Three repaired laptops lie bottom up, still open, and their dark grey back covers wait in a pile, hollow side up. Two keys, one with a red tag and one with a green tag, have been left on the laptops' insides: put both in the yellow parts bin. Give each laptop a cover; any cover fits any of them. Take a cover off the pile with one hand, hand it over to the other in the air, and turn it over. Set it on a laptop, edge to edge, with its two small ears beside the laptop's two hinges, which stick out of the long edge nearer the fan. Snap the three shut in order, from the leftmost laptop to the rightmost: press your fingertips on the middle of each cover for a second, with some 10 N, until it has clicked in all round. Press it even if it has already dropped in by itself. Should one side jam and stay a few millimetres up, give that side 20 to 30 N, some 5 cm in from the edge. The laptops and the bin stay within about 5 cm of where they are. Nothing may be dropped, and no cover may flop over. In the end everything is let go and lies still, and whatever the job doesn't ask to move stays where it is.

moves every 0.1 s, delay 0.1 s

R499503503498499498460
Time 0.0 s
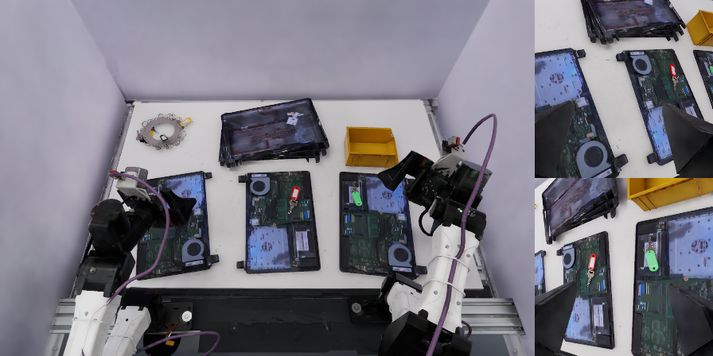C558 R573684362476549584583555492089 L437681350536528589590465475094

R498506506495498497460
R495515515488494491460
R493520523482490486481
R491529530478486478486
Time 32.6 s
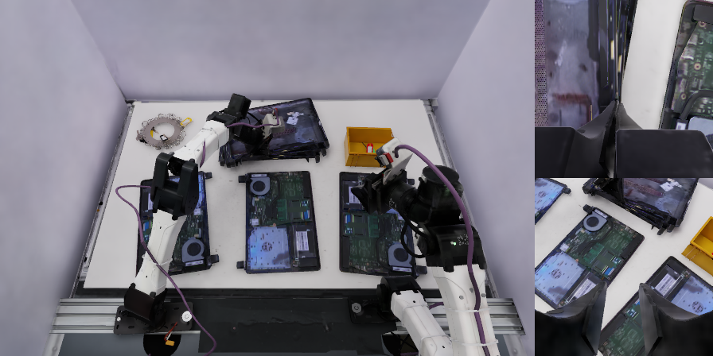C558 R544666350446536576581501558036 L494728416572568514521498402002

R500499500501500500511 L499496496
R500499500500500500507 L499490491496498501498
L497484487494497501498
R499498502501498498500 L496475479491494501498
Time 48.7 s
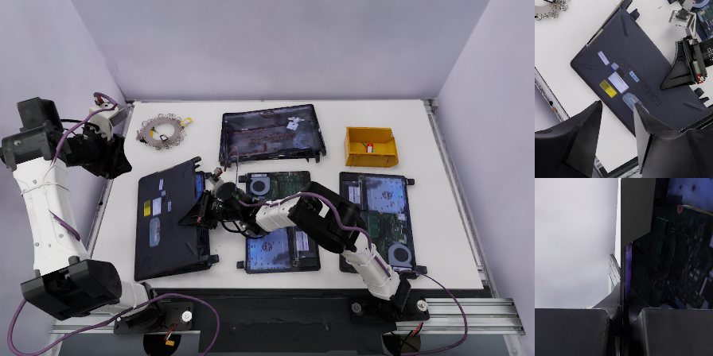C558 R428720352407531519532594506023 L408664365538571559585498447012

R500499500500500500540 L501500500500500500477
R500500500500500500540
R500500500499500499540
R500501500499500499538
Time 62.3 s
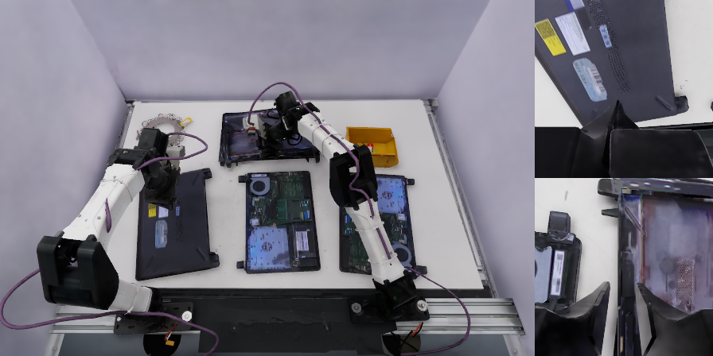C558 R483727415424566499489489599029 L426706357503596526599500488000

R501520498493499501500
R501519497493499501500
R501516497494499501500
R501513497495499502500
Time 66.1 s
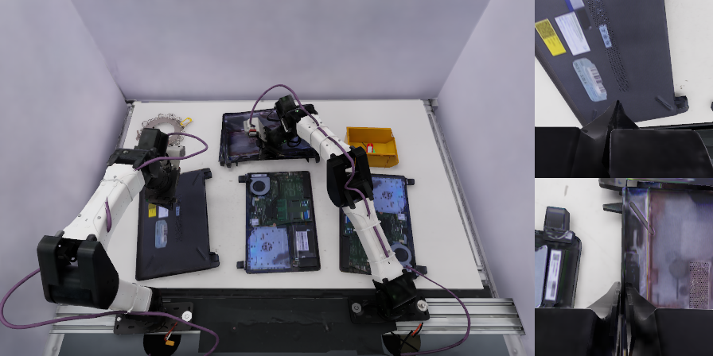C558 R482731415423564495488494599003 L426706357503597526599500488000

R501503499
R501503499
R502503500
R502503500
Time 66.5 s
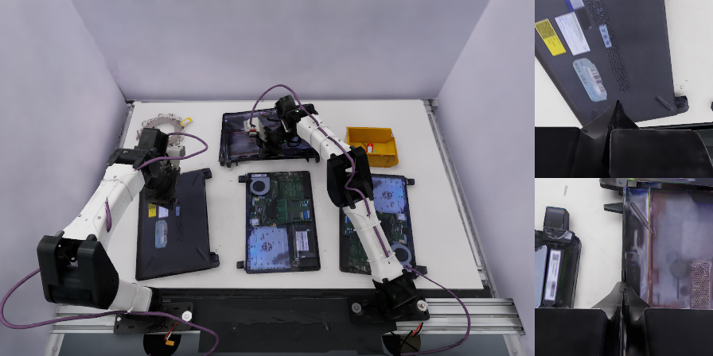C558 R482731415423564495488494599003 L426706357503597526599500488000

R502503500
R502503500
R502503500
R502503500
R503503500
R503503500
R503503500
R502503499
R502503500
R502503500
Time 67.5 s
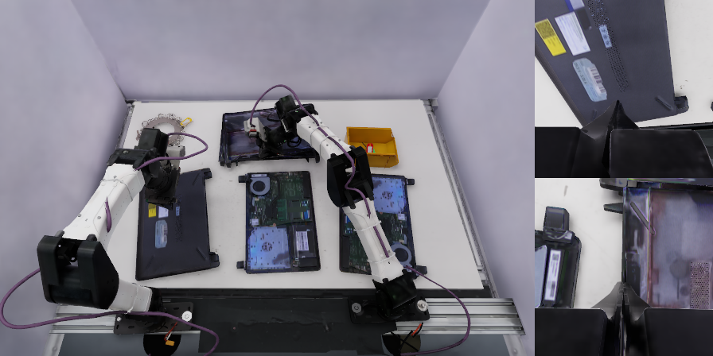C558 R482731415423564495488494599003 L426706357503597526599500488000

R502503500
R502503500
R502501499499501499498 L502498501501503500538
R501498498498502499498 L505496503501506501538
R500492495496504499498 L512491507503514502531
R498485492494506499498 L519486511505521503500
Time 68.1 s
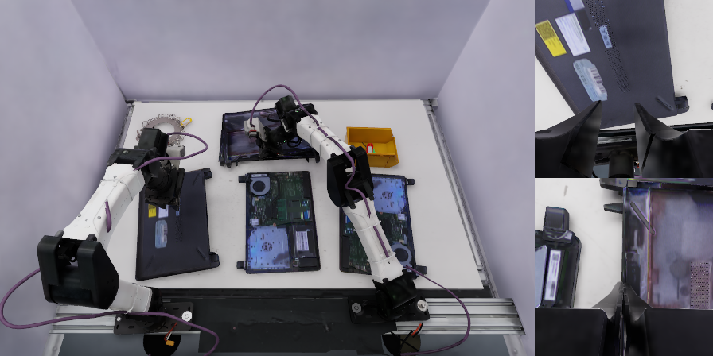C558 R482731415423564495488494599003 L427705358503596527599501485038

R497474487490509500498 L526481513507530505500
R494462482487511500498 L529478515508535507500
R491448476483514502498 L531477515509539508500
R487435472480515505499 L531477515509540509500
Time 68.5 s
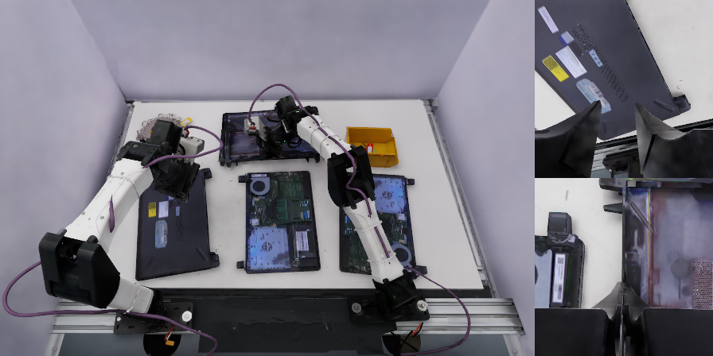C558 R483731413424565496497503600002 L436698363509593534589507456038

R485419466476518509499 L532478512509541509500
R483408465474519512499 L534478511510541510500
R483403465472519514499 L537478509510541510500
R481400467473519516499 L539478507511541510500
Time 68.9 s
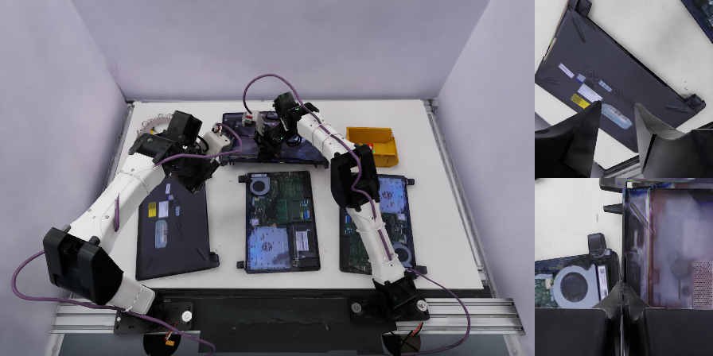C558 R481718404422562494519533593002 L450690368518590540561522424038

R480402470474517518499 L540477507512541510500
R481403470474515519499 L541477505512541510500
R481404474477513520499 L544477504513541510500
R483408476479512519499 L546477501514541510500
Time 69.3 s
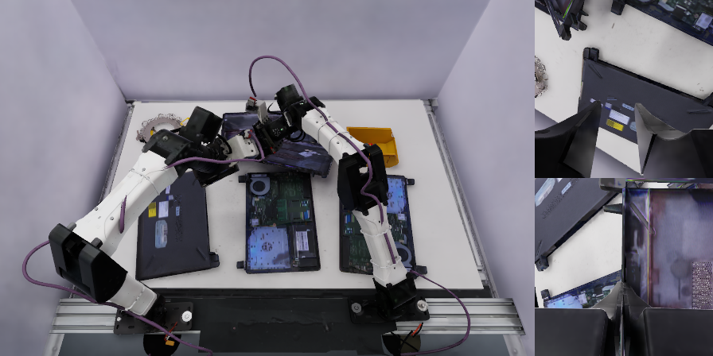C558 R479706398417556493532557576002 L461683370527586543530535411038

R484411476483511517499 L547478497515540510500
R485411477487510515499 L549477495516540509500
R486415478492508514499 L550476495517539508500
R486419479496507512499 L552475496518539507500
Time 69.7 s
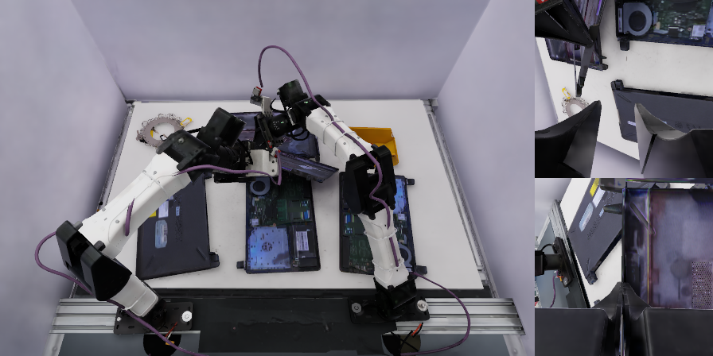C558 R478695393414550495539573556002 L476677368537583542492548413038

R488429482499504511499 L549484501517535506500
R490437486502503510499 L546493506515531505500
R493446490505501509499 L536507513511521503500
R494451492507500509499 L529516518507514502500
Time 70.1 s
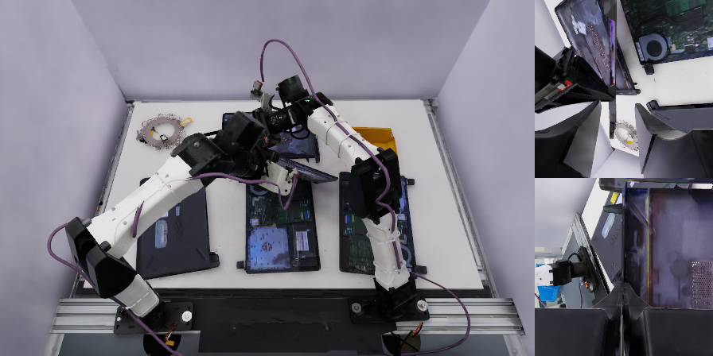C558 R476689390413548496541578547002 L489675369544580540464557427038

R495453493509499509499 L524520520505508500500
R495453493510499509499 L520525520503505499500
R495452494510498509499 L517528520502503499500
R495451494511498509499 L515532519
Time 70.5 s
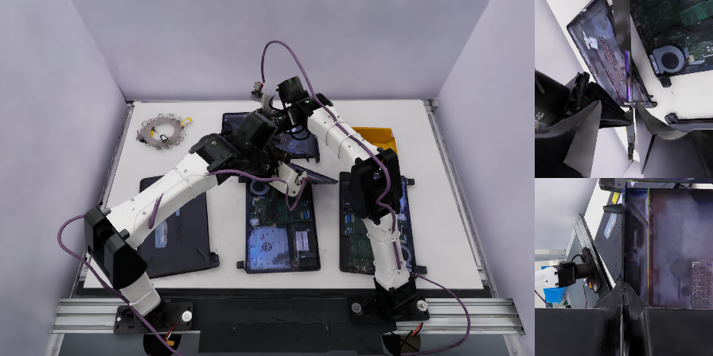C558 R476689390413548496542579545002 L495680374547578541459560431038

R495453494511498509499 L513528516
R496459495509498508499 L510524514
R497471497506498506499 L505516509
R499487499502498503499 L501510506
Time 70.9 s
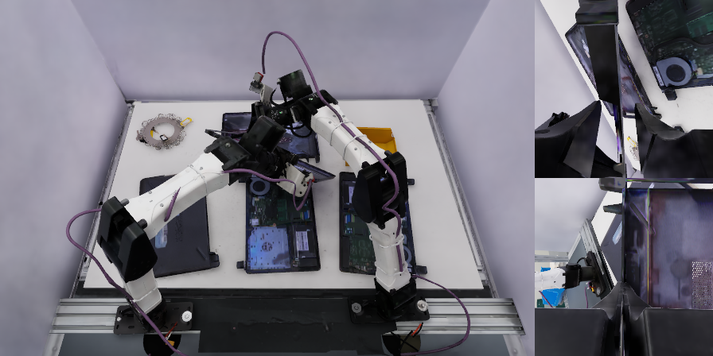C558 R474676389409542500535576554002 L500686378548578541459561432038

L498508503
R500508501 L497508502
R500510501 L497509501
R500510501 L497509501
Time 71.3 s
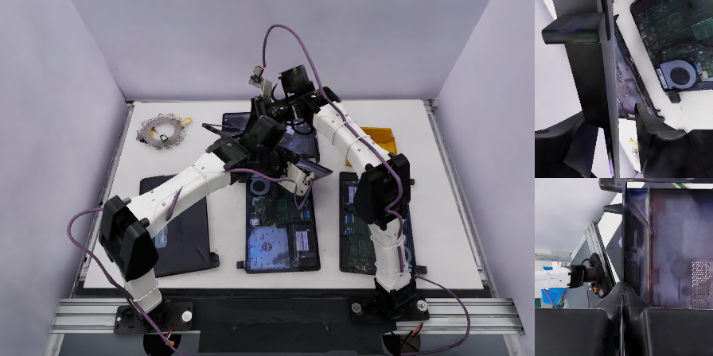C558 R474674389409540500534576555002 L500686379548577541459561433038

R500510502498500498499 L497508500
R500510502498500498499 L498504500
R500510502
R501508501
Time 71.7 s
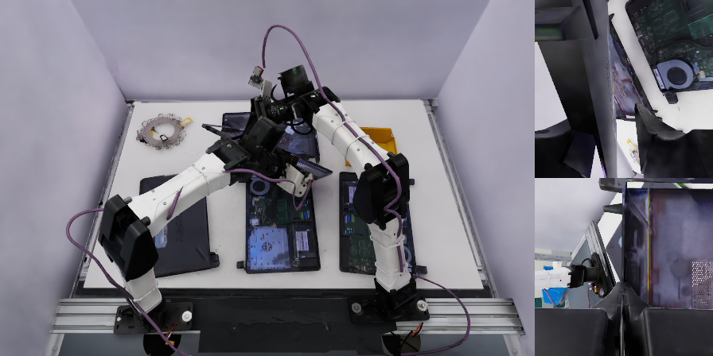C558 R474675389409541499534577554002 L499689379548578540458560432038

R501504500
hold
hold
hold
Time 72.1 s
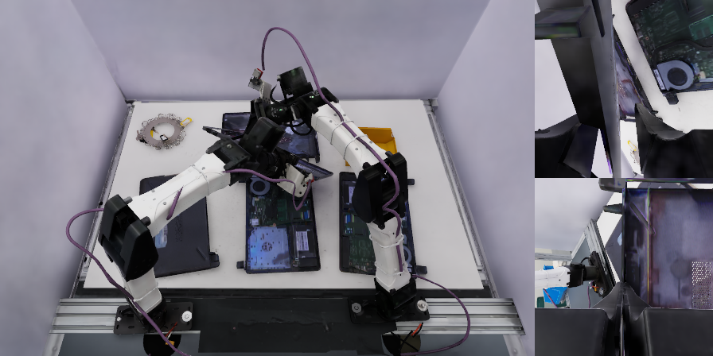C558 R474677389409542498535577553002 L499688379548578540458560432038

L500500500500500500462
L499500500500500500462
L499500500500500500476
L499501499
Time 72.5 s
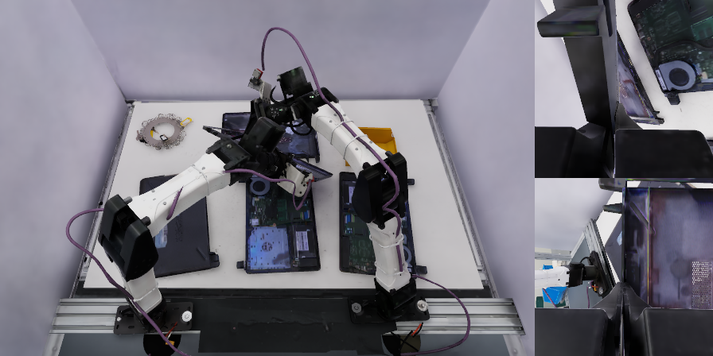C558 R474677389409542498535577553002 L500688379548578541459561433002

L499501499
L499501499
L499501499
L499501499
L499501499
L499501499
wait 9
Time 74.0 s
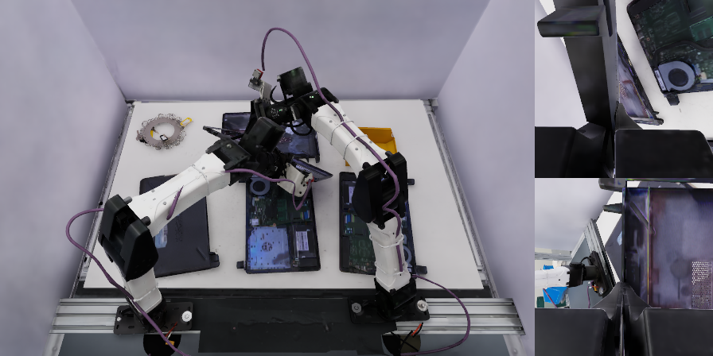C558 R474677389409542498535577553002 L500688379549578540459561432002

R501499501500500500519
R501499501500500500519
R500499500500500500516
L503495504
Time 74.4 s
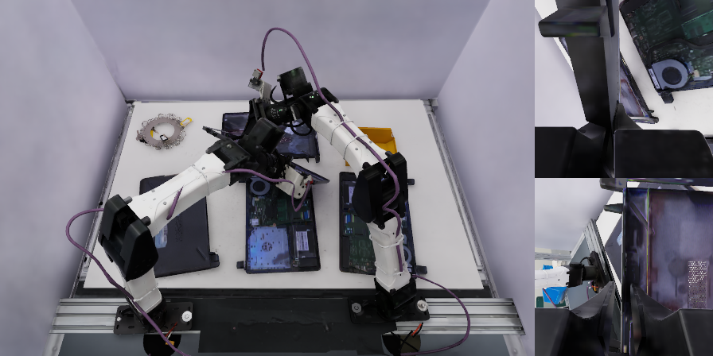C558 R474677389409542498535577554020 L498690378547580538457558431002

L504494505503500498499
L504494504503500498499
L504495505503500498499
R505496503 L503494504503500498499
R510493505 L503495504
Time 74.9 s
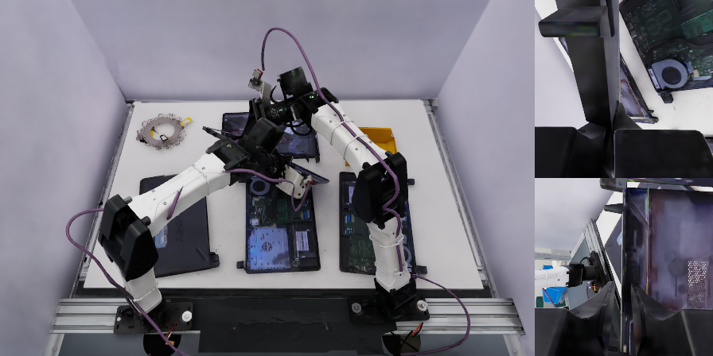C558 R474677389409542498535577554020 L499689378547579539458559431002

R520485510 L502496503
R529480514500500500500 L501497502
R546478519503503498500 L501498501
R557485521504505496500 L501498501
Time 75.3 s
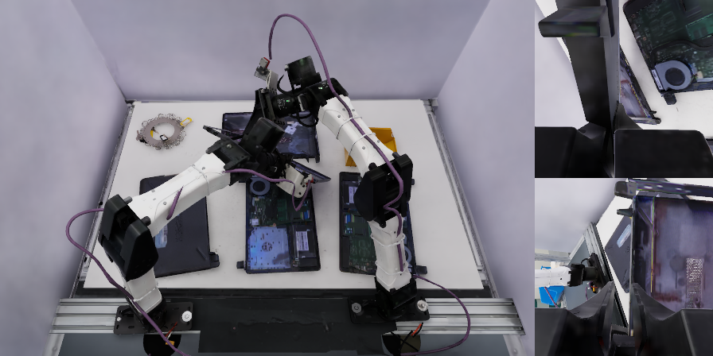C558 R482666393409540504535573559020 L499689379548578539458560432002

R567494519507508492500
R572491517512510491500
R577487508517510488500
R580480500521510485500
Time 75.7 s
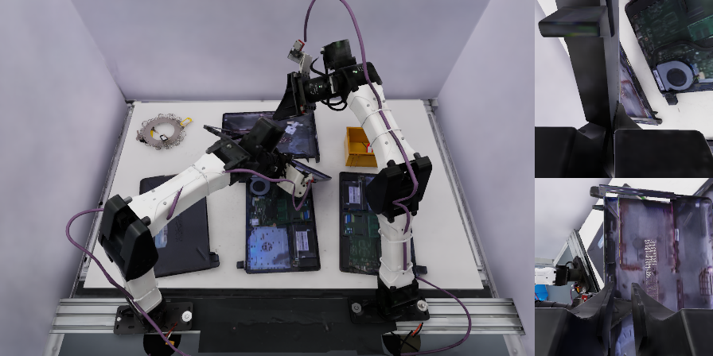C558 R504663401413545519546564561020 L499689379548578540458560432002

R581482487522509482500 L500496499499499498499
R580490480521508479500 L500492499498498496499
R575507467517505476500 L501484498496495490499
R571515460515502473500 L501475497495492485499
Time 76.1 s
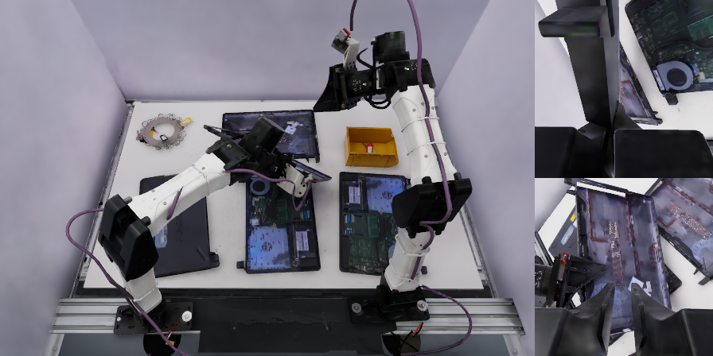C558 R532653394426552541563536569020 L499689379549578539460560430002

R560527450511497472500 L501460495492489476499
R551532445508493472500 L502445494490486469499
R539536448504491476500 L503429491488483461499
R530536453502491479500 L504421489486482457499
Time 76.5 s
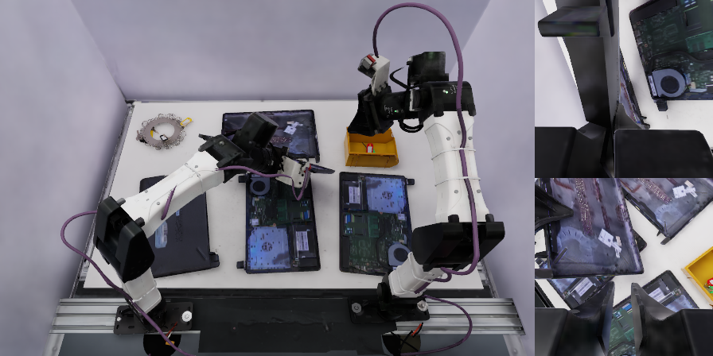C558 R545657378437562546566513574020 L498683379557572539480559422002

R521531467499492484500 L505421489482482455499
R515526477497494488500 L506423489479482454499
R510519490497496493500 L505432489475483455499
R507517495495498496500 L505440488472485456499
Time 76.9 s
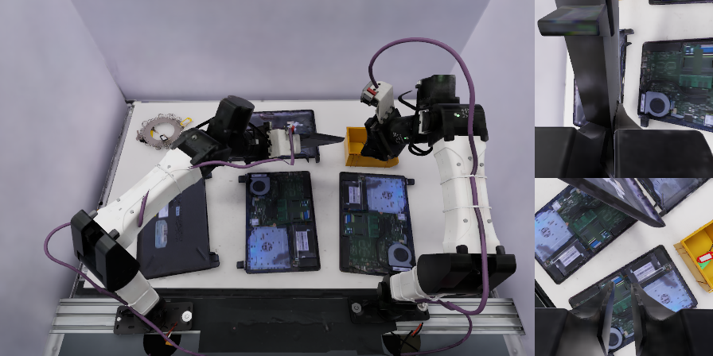C558 R550662370442568544562502578020 L497667378572555542518544412002

R505515498495500497500 L505450486469487458499
R503512498495500498500 L505457486467489459499
R503512499494501499500 L504470486464491462499
R502511499494501499500 L504483485461493464499
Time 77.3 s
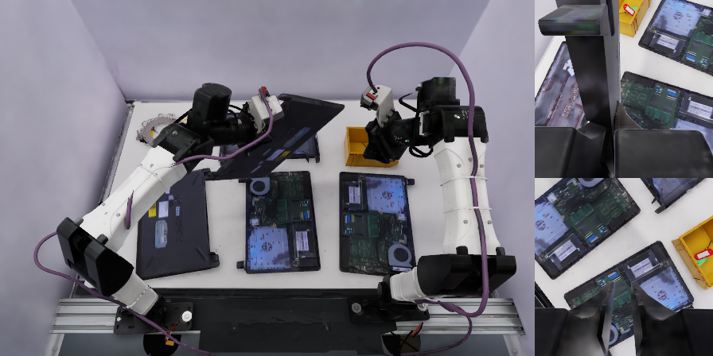C558 R550663369443569544561500579020 L496658377582540541542507410002

R501511499494501500500 L504499486458494468499
R501509500495501500500 L505508487457495470499
R501508501496500500500 L504516487456496472499
R501505501 L504522488456496473499
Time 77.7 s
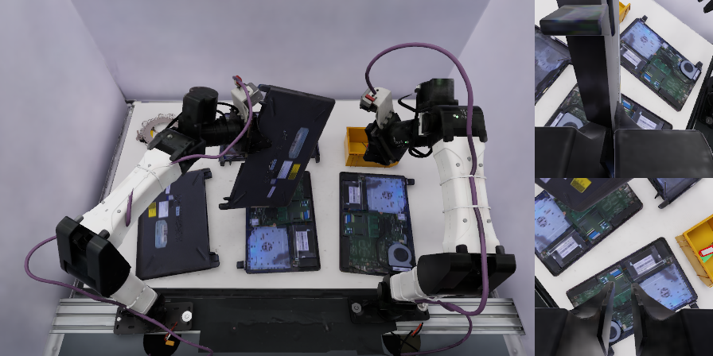C558 R551665369443571541562503579020 L495665376587536535548460422002

R500502501 L503532489455496476499
L503539490455496478499
L502550490454496480499
L501559489453495482499
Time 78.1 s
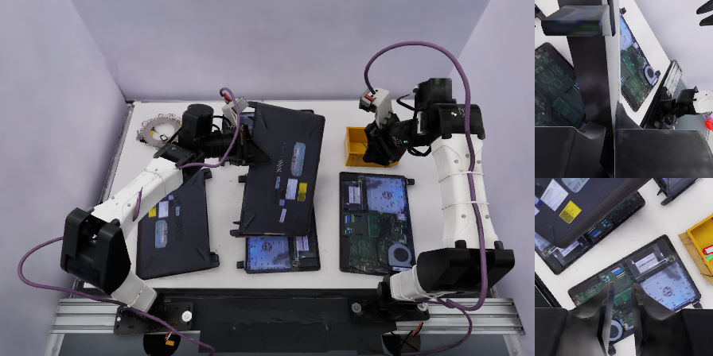C558 R551666369443572540562504579020 L494680374590534529544425451002

L499558487456494485499
L499552487461494487499
L500537489471495488499
L501527492478496490499
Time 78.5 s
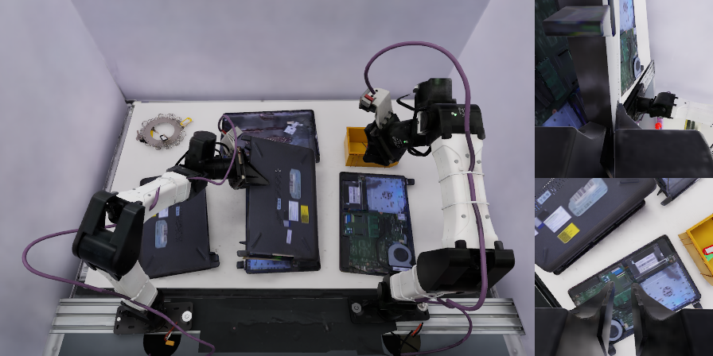C558 R551666369443572540562504579020 L492703370590537523540409493002

L502519494486498491499
L502516496491500493499
L502512497495502494499
L502511497496502495499
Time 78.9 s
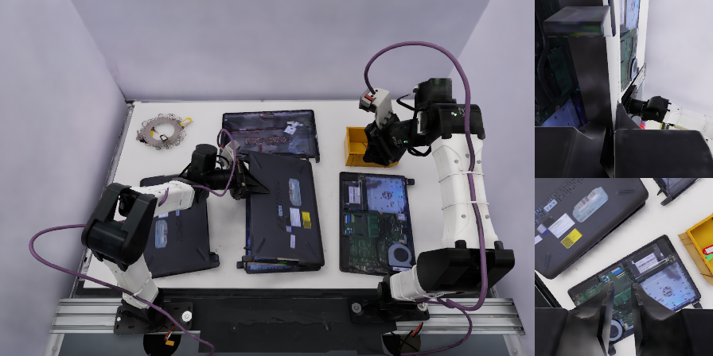C558 R551666369443572540562504579020 L492710369590536523537407501002

L501505496497503496499
L501501495497503496499
L501498494496503497499
L501499494496503497499
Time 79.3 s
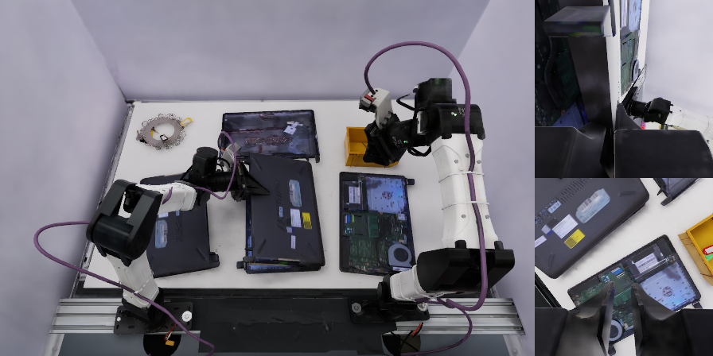C558 R551666369443572540562504579020 L493711370591535524536407499002

L500500493495503497499
L500499494495503497499
L500500494496503498499
L500501496497502498499
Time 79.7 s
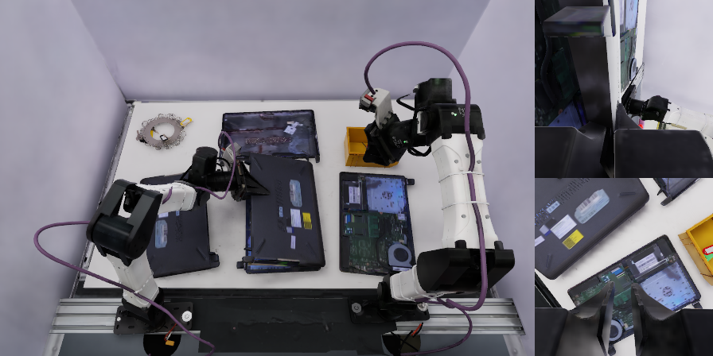C558 R551666369443572540562504579020 L493710369592534522534406501002

L500501497
hold
hold
hold
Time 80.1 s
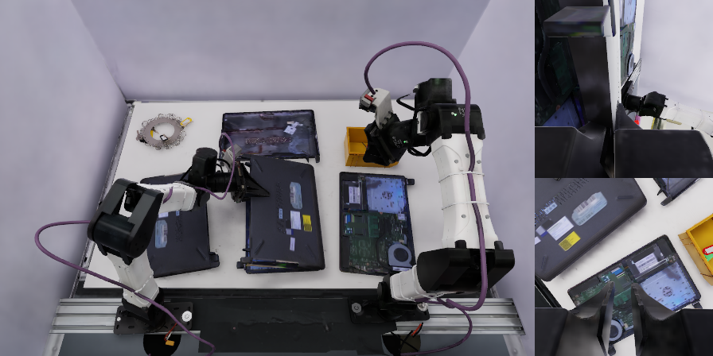C558 R551666369443572540562504579020 L493711368592533520533406503002

hold
L500503501
L500506502
L499509502
L499510503
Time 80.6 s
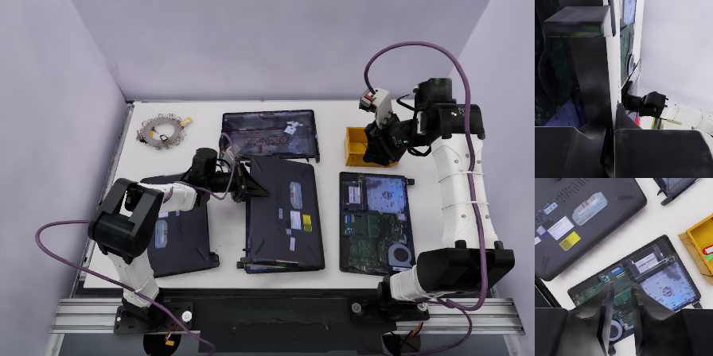C558 R551666369443572540562504579020 L493712369592533520533406502002

L498512503
L499511503501499499499
L499511503
L499507502
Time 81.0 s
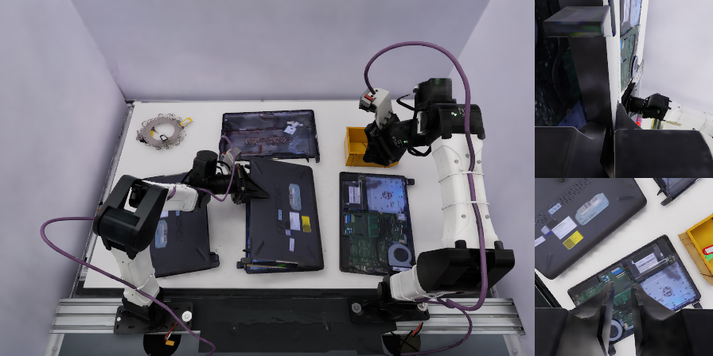C558 R551666369443572540562504579020 L492716369592533520533406504002

L500504503
L500503503
L500505503
L499508503
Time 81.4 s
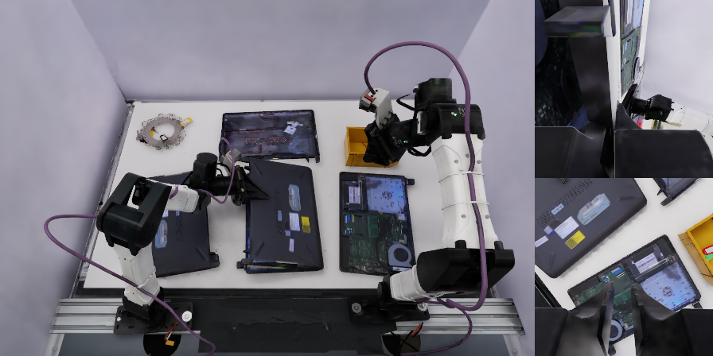C558 R551666369443572540562504579020 L492718370592532521533405503002

L499506502
L500503501
hold
hold
